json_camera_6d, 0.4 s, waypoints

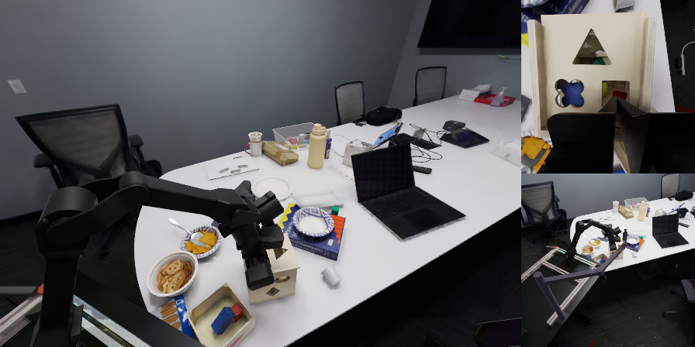R -1 251 592, 25 75 61, 22 57 -79, 0. Camera 667, -4 -84 -54
{"arm": {"position": [-0.001, 0.251, 0.592], "rotation": [0.942, -0.335, 0.018, 0.219, 0.573, -0.790], "gripper": 0.000}}

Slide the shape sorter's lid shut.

{"arm": {"position": [-0.013, 0.253, 0.590], "rotation": [0.946, -0.324, 0.015, 0.208, 0.572, -0.794], "gripper": 0.000}}
